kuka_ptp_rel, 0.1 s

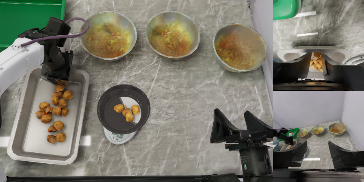R joints 7 0 32 -30 6 15, 175 -290 278, 100 2 4, 3 -97 -26, 82. L joints -20 117 83 -46 -2 -12, 366 176 26, 18 -3 -98, -13 -99 0, 35. Camera 3 -10 848, 37 -8 -93, -2 -100 8

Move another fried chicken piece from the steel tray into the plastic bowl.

L: PTP_REL {A1 -0.01, A2 0.01, A3 0.03, A4 0.04, A5 0.01, A6 0.11}
